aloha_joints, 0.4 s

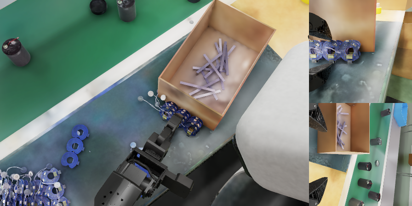R joints 33 -7 -60 -139 -2 43 78, 261 -446 222, 75 31 -58, 37 -93 -2, 92. L joints -4 42 -46 -107 -68 -21 -18, 298 -39 31, 28 -79 -55, -18 51 -84, 53. Camera 130 169 958, 26 -20 -95, -60 -80 0
[-0.063, 0.727, -0.808, -1.868, -1.190, -0.358, -0.316, 0.57, 0.568, -0.120, -1.055, -2.420, -0.041, 0.747, 1.369, 1.00]

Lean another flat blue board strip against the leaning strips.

[-0.064, 0.724, -0.808, -1.868, -1.191, -0.358, -0.316, 0.73, 0.568, -0.120, -1.055, -2.420, -0.041, 0.747, 1.369, 1.00]
